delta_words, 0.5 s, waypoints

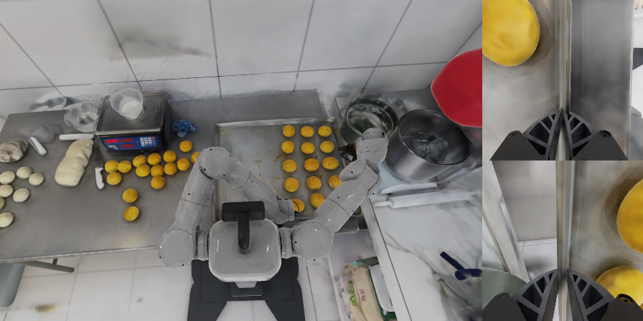R 519 1173 701, -15 93 33, -99 -15 -4, 7. L 144 1174 339, 9 98 17, 4 16 -99, 7. Camera 1200, -2 87 49, 100 2 0

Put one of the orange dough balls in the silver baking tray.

R up 3 tipaway 0 open 22 L right 1 up 1 tipaway 0 open 22
